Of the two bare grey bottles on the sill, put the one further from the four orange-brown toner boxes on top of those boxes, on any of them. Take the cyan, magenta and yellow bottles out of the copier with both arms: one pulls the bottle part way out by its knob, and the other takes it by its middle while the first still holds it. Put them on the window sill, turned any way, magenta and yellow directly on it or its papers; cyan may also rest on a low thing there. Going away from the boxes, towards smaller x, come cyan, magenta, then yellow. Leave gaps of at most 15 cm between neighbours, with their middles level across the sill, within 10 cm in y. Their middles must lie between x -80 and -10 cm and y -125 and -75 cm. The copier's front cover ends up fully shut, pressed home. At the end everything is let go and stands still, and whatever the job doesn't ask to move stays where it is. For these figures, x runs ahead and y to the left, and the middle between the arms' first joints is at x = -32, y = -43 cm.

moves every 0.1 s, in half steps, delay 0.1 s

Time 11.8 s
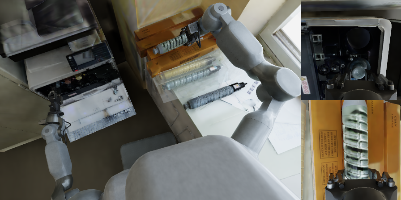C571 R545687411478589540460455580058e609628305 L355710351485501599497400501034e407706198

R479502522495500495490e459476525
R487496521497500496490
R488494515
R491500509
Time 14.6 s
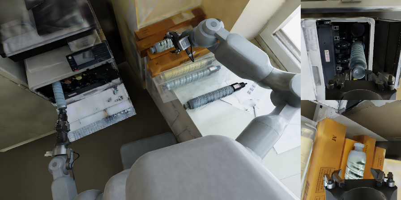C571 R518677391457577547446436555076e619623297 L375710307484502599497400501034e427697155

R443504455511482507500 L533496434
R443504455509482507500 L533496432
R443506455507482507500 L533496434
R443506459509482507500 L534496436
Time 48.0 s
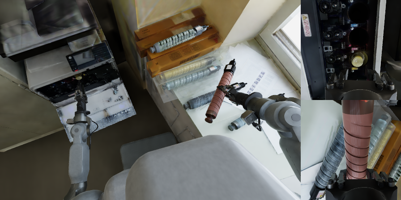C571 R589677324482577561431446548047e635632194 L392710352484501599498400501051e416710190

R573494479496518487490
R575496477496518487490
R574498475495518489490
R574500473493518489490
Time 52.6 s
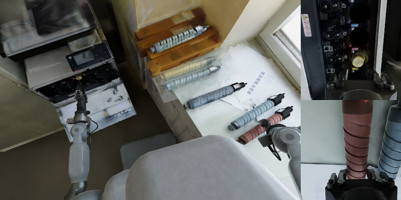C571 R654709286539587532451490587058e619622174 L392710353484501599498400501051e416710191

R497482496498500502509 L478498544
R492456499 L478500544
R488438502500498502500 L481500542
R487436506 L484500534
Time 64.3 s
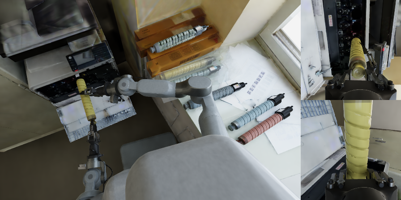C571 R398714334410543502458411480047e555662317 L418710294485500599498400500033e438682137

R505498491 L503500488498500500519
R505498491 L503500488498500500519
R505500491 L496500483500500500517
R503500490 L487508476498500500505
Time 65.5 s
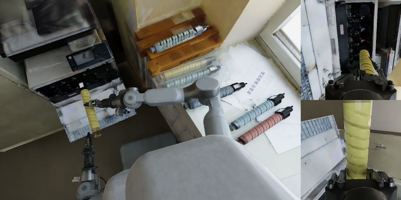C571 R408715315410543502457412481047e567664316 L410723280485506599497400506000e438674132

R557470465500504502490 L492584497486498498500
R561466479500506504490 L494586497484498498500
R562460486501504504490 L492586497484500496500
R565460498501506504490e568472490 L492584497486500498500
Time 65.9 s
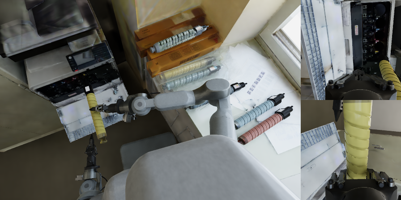C571 R421711309410543505457411483047e579662315 L409738280485515598495401514000e438679135

R566458502501506504490 L493586495486500498500
R566456504501506504490 L495588495486500498500
R565458508501506504490 L495586495486500498500
R565458510501506504490 L495586495486500498500e507530521
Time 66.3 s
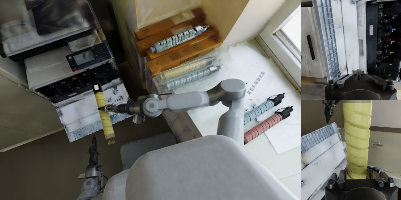C571 R432706309410542508457411484047e591658312 L408751280485521597495402520000e437684138

R567456514501506506490 L495586495486500496500e509530521
R565454512501506506490 L495584495486498496500
R567458514501508504490 L495584495484500498500
R567458514501508504490 L495586493484500498500
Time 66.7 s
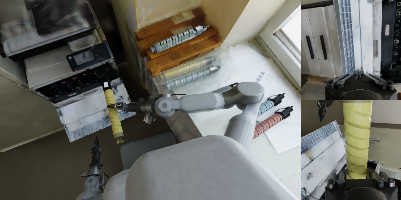C571 R448700311410541512458410487047e606653304 L407767280486530595493404529000e437691143

R566458516501508504490 L493584493486500498500
R566460518501508506490 L489580505486500498500
R568460519501508506490 L486576514486500498500
R568464517501508504490 L483568520488500499500
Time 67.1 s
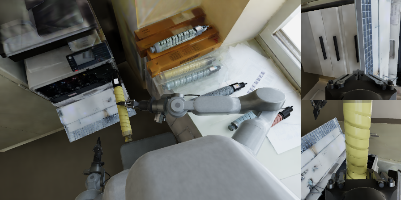C571 R461695313409539516459409490047e619648295 L405781282486537592492407536000e436696149

R568466519503508504490 L480550530492498499500
R570466519503508504490 L474532543e497532542
R572470521501510504490 L474520549
R572470521501512504490 L473502539
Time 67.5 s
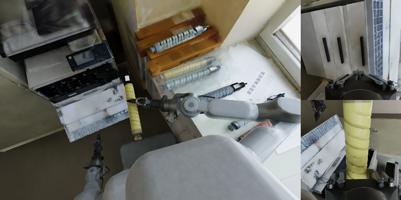C571 R473691315410538520460409492047e630643283 L402787290486539591492408538000e434701156

R572472521502510502490 L478488530
R570474519504510502490 L480478528
R572476523503512504490 L488466517
R574480519502512502490 L491452505
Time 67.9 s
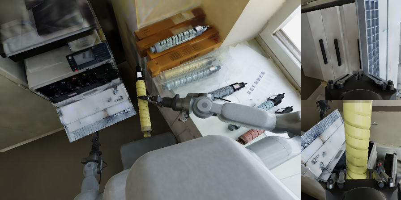C571 R489687319411537527461408494047e639637266 L399785295486541590491409540000e433703159

R574484517502512502490 L493436505
R572484517502512502490 L493430505508500503500
R575488515502512500490 L491426505512500503500e511486477
R574490517502514500490 L491424505512500503500e513486477
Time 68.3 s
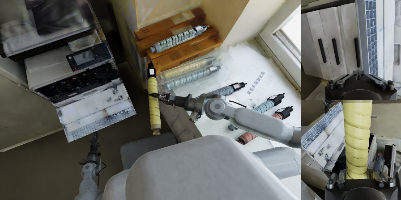C571 R503686322413537533460408497047e643631249 L400776294487541591491409540000e433699154

R575490515502514498490 L491418507512498503500
R575492513500514498490 L489412509512498503500
R573488515500514498490 L489412509512498501500
R575488515502516498490e497488415 L486412512512498503500
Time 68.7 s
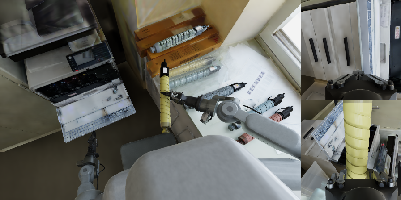C571 R518685324417539541458409502047e644627233 L400763293487535593491406534000e435696149

R577488514502516496490e493490414 L486414516510500503500
R575488513502516496490 L486418514510500503500
R573488513501516494490 L486424516508498503500
R575488511501516492490 L486432518506498503500
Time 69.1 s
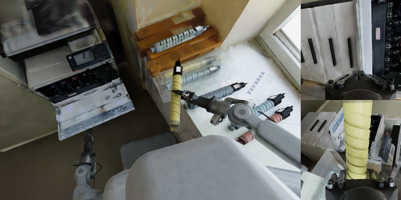C571 R533685325423542549455411506047e642624218 L399748296486529595493404528000e434694147

R575488511503518492490 L486432518508500503500
R575488509501518492490 L483434522508500503500e501506504
R576490505499518490490 L483440526506500501500e501510510
R574488505499518490490 L480438530508498501500
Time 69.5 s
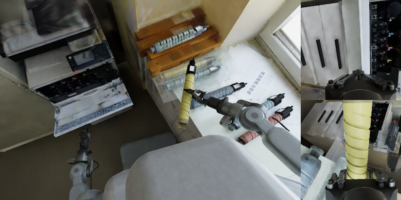C571 R548684327433547557451414513047e638620205 L397735301486524596493403524000e433694148

R574488503500520488490 L477438535508498503500
R574488503498520486490 L477442537508498503500
R574488503498518488490 L477442539508500503500
R574486501498518488490 L477448541506500503500
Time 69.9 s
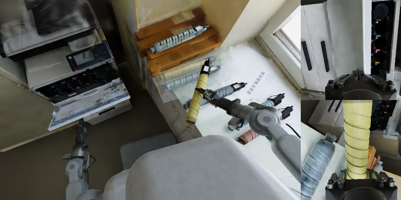C571 R562683327445554564445419521047e633616195 L393724308486519597494402519000e431697152

R579488500496520485490 L474450547508500503500
R579488500496520483490 L474454547508498501500
R575488497496520485490 L474462549506498501500
R575488495494520485490 L471466551506500501500
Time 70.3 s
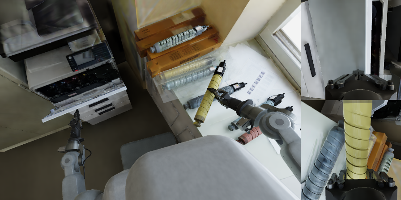C571 R578682325460562567441426533047e628611188 L389715317485514598496401513000e427701159

R575488493494520485490 L471470551506500501500
R578488492494520483490e475482477 L471476553
R580488490492520483490e476482479 L471482555502500500500
R578486492492518485490 L471484557
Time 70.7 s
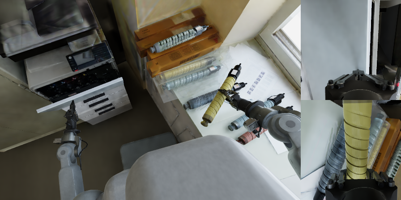C571 R590681322474569567439434544047e623607183 L384709327485510598496401509000e422704168

R578488488492518485490 L474492549e485518553
R579490484492520485490 L477496541e490516547
R577490481490520485490 L479498540
R575492479490518485490 L482502532
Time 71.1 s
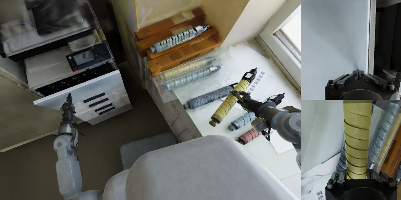C571 R606680318491577563440446558047e618601181 L380705337486509599496400508000e418707178

R576494475490516485490 L485504524
R576496473490516487490 L488508519
R574496469489516489490 L488508519
R571498465489514489490 L490510519
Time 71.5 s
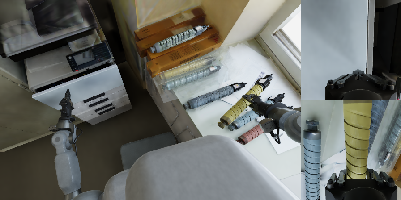C571 R620680311504582557442456569047e614596180 L377704342485508599496400508000e416708184

R567498464487514488490 L490508519
R566502460487512488490 L492510513
R564504458489510489490 L495512505
R564506454491512491490 L496512503
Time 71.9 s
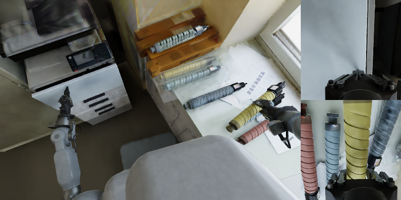C571 R631681303515586548444467576047e610592179 L376704345485508599496400508000e415709186

R561508449491510493490 L498512502
R559510447489510493490 L498512502
R557510447489510493490 L498512502
R553514446491508493490e486510480 L498512502
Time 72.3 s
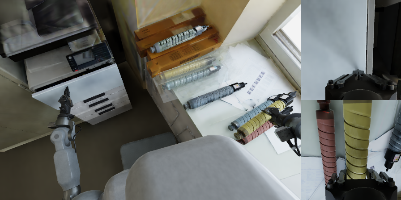C571 R641684293521589540448475582047e606591177 L376704345486508599497400508000e415708187

R551518444491506493490e485518476 L498512502
R549518446493506493490 L498512502
R545520445495506495490 L498512502
R543524445495506495490 L498512502
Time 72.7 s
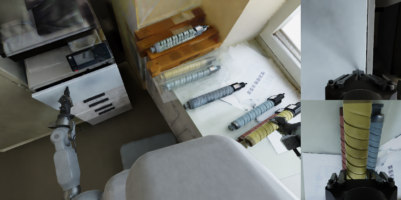C571 R650688281526591534449483584047e604593173 L376704345486508599497400508000e415708187

R541526447495504495490 L498512502
R537536448494504497490 L498512502
R534542452494504497490 L498512502
R528542457e493504493 L498512502
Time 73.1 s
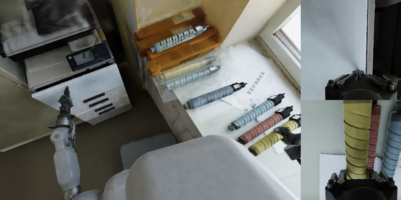C571 R657696270529591528450489586047e602595170 L376704345486508599497400508000e415708187

R517526474e492490501 L498512502
R512526481498502498490 L498512502
R513530490 L498512502
R504532497 L498512502
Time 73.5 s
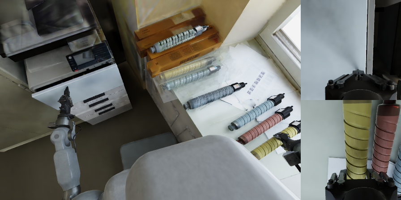C571 R660702266530591527451491587047e601595170 L376704345486508599497400508000e415708187

R500526502e513496512 L498512502
R504520502e510488513 L498512502
R504518497 L498512502
R504510499 L498512502
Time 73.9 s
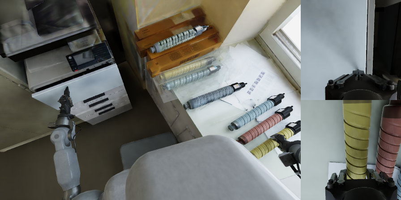C571 R659707265530592527451490586047e603596170 L376704345486508599497400508000e415708187

R506508503 L498512502
R505510505e511494511 L498512502
R503512504e512494514 L498512502
R504512500 L498512502
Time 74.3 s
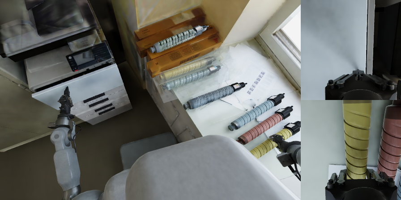C571 R659709265530591528451490586047e604596171 L376704345486508599497400508000e415708187

R506506503 L498512502
R505500505 L498512502
R505498505 L498512502
R505498505 L498512502
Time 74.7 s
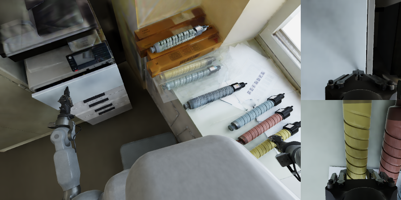C571 R659710265530592527451490586047e605595172 L376704345486508599497400508000e415708187

R505498505 L498512502
R503498504 L498512502
R502498502 L498512502
L498512502
L498512502
L498512502
L498512502
L498512502
L498512502
R500498500498500500530 L501510494
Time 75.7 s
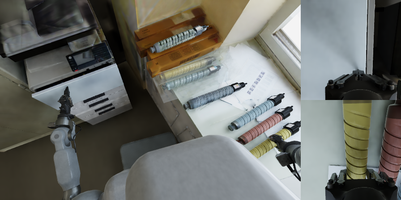C571 R660710266530591528451490586047e605595172 L376704345486508599497400508000e415708186

R500498500498500500530 L504506484
R500484498498500500526 L515496460
R497470496498500502509 L522488440
R500466496 L523486446
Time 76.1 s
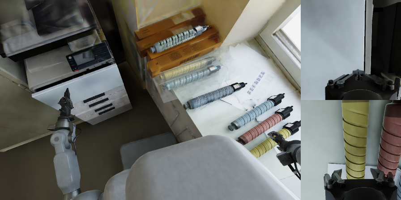C571 R660707267530591528451490586075e604594172 L378702340486508599496400508000e416708182

R503456494 L517490460
R501450494e467454510 L512496469
R503450492e466450512 L507502475
R503460490 L505504478
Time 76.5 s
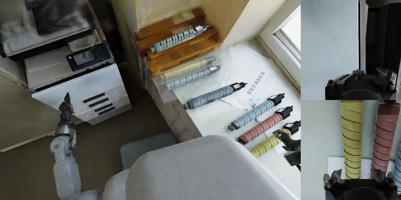C571 R660697267530591528451490586076e599588173 L382698332486508599497400508000e419706174

R501472494 L502506484
R500478496 L499508490
R499482496e482472512 L499510496
R499482496e482468516 L497512496
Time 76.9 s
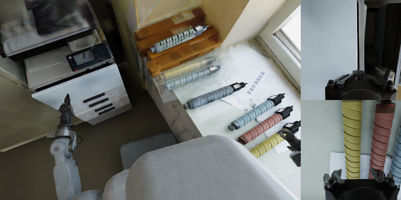C571 R660693266530591528451490586076e596584174 L383697330486508599497400508000e420705172

R501484494 L498512498
R501486494 L498512498
R499486496 L498508498
R498488498e484476512 L498506498
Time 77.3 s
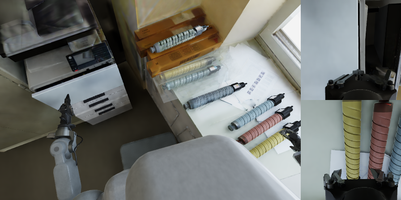C571 R660689266530591527451490586076e593580176 L383698330486509599496400509000e420705172

R498492498e488480513 L498504498
R499498494
R499500496
R497502496
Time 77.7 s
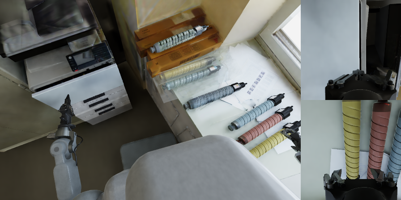C571 R660688266530591527451490587076e592578177 L383699330485510598496400509000e420705172

R497502496
R496502498
R496502498
R498502498
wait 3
L500500500500500500540
L500500500500500500540
L500500500500500500540
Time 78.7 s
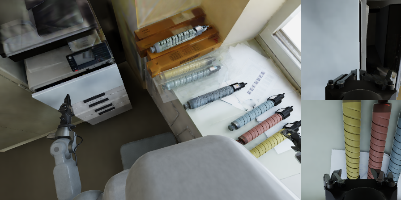C571 R660688266530591527451491587076e592577177 L383699330485510598496400509028e420705172

L500500500500500500540
L500500500500500500536
L500500500500500500524
L500500500500500500509
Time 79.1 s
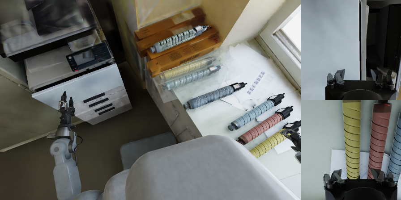C571 R660688266530591527451491587076e592577177 L383699330485510598496400509075e420705172

hold
hold
hold
hold
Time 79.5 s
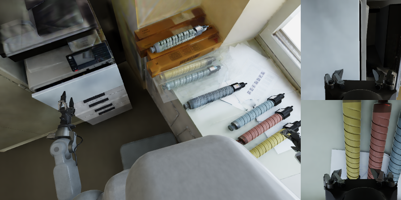C571 R660688266530591527451491587076e592577177 L383699330485510598496400509076e420705172

hold
hold
hold
hold
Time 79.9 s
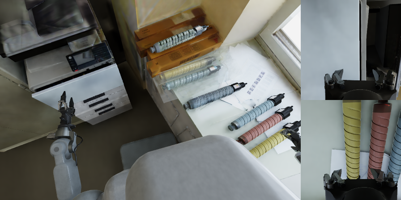C571 R660688266530592527451491587076e592577177 L383699330485510598496400509076e420705172

hold
hold
hold
hold
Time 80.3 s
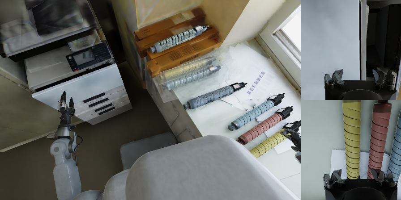C571 R660688266530592527451491587076e592577177 L383699330485510598496400509076e420705172

hold
hold
hold
hold
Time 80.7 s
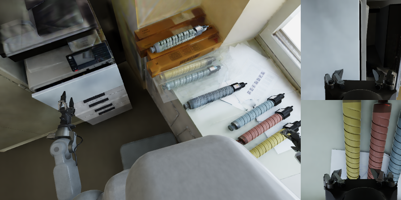C571 R660688266530592527451491587076e592577177 L383699330485510598496400509076e420705172

done
